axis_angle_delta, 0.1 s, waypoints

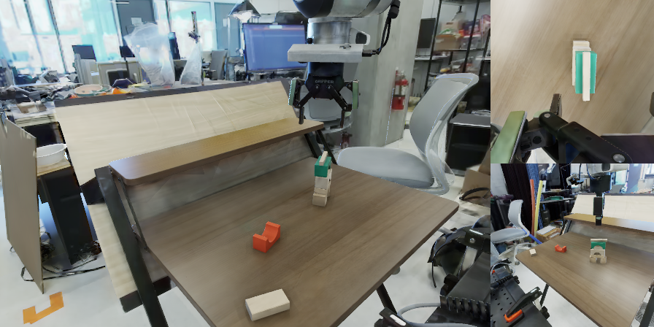R 679 -104 189, 2 2 -100, 85 53 3, 89. Camera 227 426 369, 77 -53 -37, -58 -81 -4

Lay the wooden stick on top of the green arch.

position: -0.8 -0.3 0.3; rotation: -0.54 0.84 0.01 2.1; gripper: 8.8
